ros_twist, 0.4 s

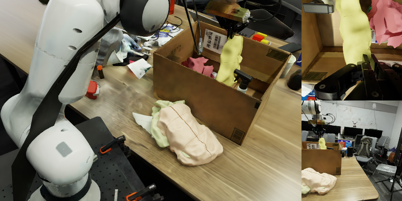R 737 197 344, 21 3 -98, -35 93 -4, 9. Camera 41 -386 845, 35 61 -71, 87 -50 0

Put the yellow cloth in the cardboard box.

twist: {linear: {x: -0.007, y: 0.022, z: -0.118}, angular: {x: -0.10, y: -0.01, z: 0.00}}
gripper: {position: 0.000}
